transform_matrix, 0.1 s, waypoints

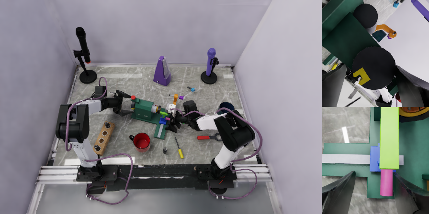R 277 -60 36, 19 84 -52, 97 -24 -4, 63. L 362 145 106, 32 -81 -50, 68 -17 71, 83. Camera -165 17 978, 51 -4 -86, -2 -100 3
right matrix: 0.156 0.970 0.185 0.277 0.493 -0.239 0.836 -0.060 0.856 -0.039 -0.516 0.036; gripper: 0.063
left matrix: 0.659 0.683 0.316 0.362 0.564 -0.170 -0.808 0.145 -0.498 0.711 -0.497 0.106; gripper: 0.083

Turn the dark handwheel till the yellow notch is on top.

right matrix: 0.145 0.963 0.228 0.294 0.479 -0.270 0.836 -0.053 0.866 -0.012 -0.500 0.038
left matrix: 0.674 0.649 0.353 0.369 0.585 -0.177 -0.792 0.146 -0.452 0.740 -0.499 0.110; gripper: 0.084
